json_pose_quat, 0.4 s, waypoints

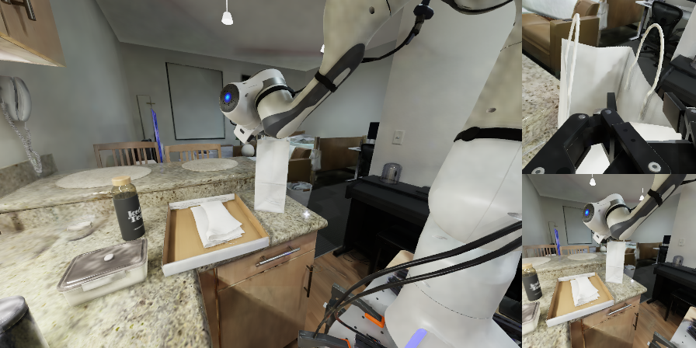R 590 -64 372, 46 -84 -28, -84 -52 17, 51. Camera 11 433 418, 77 -57 -29, -59 -80 2
{"arm": {"position": [0.590, -0.064, 0.372], "rotation": [0.348, 0.722, -0.345, 0.488], "gripper": 0.051}}

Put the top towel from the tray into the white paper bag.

{"arm": {"position": [0.551, -0.008, 0.448], "rotation": [0.346, 0.724, -0.349, 0.484], "gripper": 0.090}}
